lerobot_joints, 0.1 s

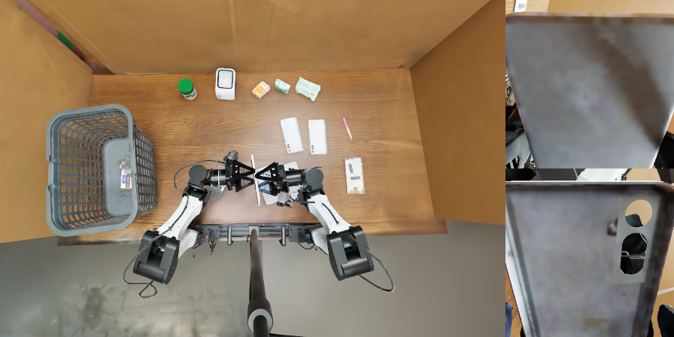R joints 16 80 24 63 -80 -63, 206 -16 250, -11 99 3, 35 1 94, 94. L joints -17 78 25 50 70 -108, 227 8 241, 2 -100 -1, 34 0 94, 81. Camera 141 1 1019, 15 0 -99, 0 -100 0
{"right_j1.pos": 16.2, "right_j2.pos": 80.5, "right_j3.pos": 24.0, "right_j4.pos": 63.2, "right_j5.pos": -79.7, "right_j6.pos": -63.2, "right_grip.pos": 99, "left_j1.pos": -17.3, "left_j2.pos": 77.9, "left_j3.pos": 25.1, "left_j4.pos": 49.8, "left_j5.pos": 70.4, "left_j6.pos": -108.3, "left_grip.pos": 85}

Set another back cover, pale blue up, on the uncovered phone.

{"right_j1.pos": 14.5, "right_j2.pos": 79.3, "right_j3.pos": 22.8, "right_j4.pos": 63.6, "right_j5.pos": -79.9, "right_j6.pos": -62.3, "right_grip.pos": 100, "left_j1.pos": -17.3, "left_j2.pos": 77.9, "left_j3.pos": 25.1, "left_j4.pos": 49.8, "left_j5.pos": 70.4, "left_j6.pos": -108.3, "left_grip.pos": 80}
